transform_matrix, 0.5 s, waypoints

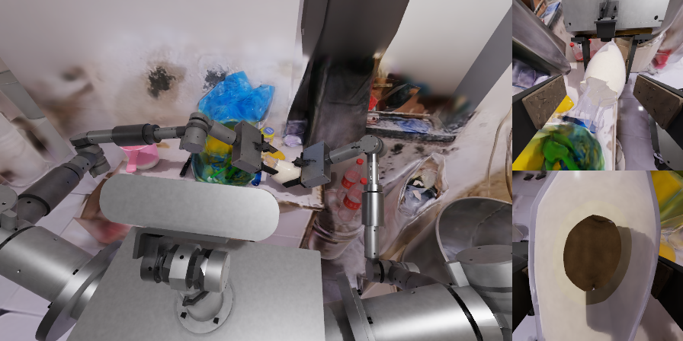R 476 -111 348, 11 72 -68, 99 -4 11, 76. L 466 -51 424, 26 -70 -67, -96 -12 -25, 78. Camera -116 -74 982, 68 10 -72, 14 -99 0
right matrix: -0.055 0.993 0.107 0.476 0.691 -0.039 0.722 -0.111 0.721 0.114 -0.684 0.348; gripper: 0.076
left matrix: -0.099 -0.960 0.262 0.466 -0.708 -0.117 -0.697 -0.051 0.700 -0.255 -0.668 0.424; gripper: 0.078

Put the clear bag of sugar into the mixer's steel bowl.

right matrix: -0.060 0.993 0.106 0.478 0.681 -0.037 0.731 -0.111 0.730 0.116 -0.674 0.354; gripper: 0.056
left matrix: -0.095 -0.962 0.255 0.466 -0.712 -0.113 -0.693 -0.049 0.695 -0.248 -0.674 0.435
